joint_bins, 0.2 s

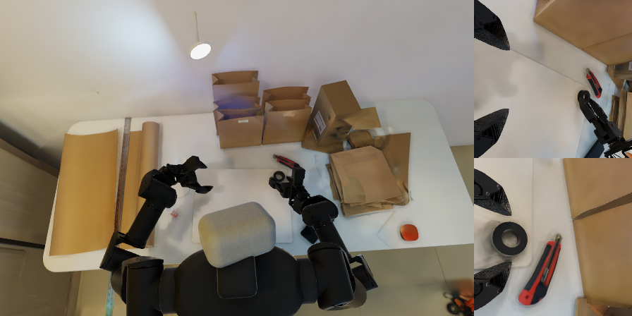R joints 8 -29 10 -107 -49 38 -16, 454 -224 18, 69 18 -70, 5 -98 -21, 76. L joints -16 34 -25 -108 -8 42 -64, 444 102 114, 17 -64 -74, -97 -26 0, 92. Camera 19 -11 1317, 39 -1 -92, -6 -100 -2

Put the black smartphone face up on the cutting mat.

128 128 128 128 128 128 128 209 128 128 128 128 128 128 128 255
